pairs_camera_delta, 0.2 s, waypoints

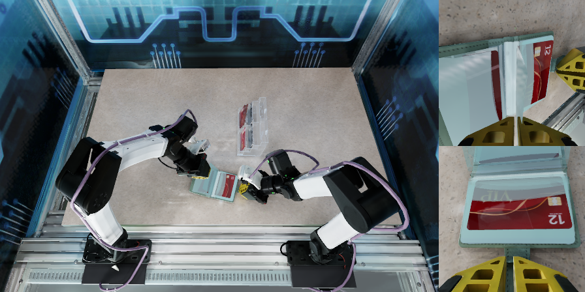R 78 149 977, -74 23 63, 22 -81 55, 4. L -45 99 953, 56 54 62, 79 -12 -60, 3. Camera 933, -1 -51 -86

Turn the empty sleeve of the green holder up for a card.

R: position x=+4 y=+4 z=+3 rotation rx=+0.8 ry=+1.2 rz=-0.3 grip=+1 | L: position x=-6 y=+2 z=+3 rotation rx=-0.5 ry=-2.3 rz=-0.5 grip=-2
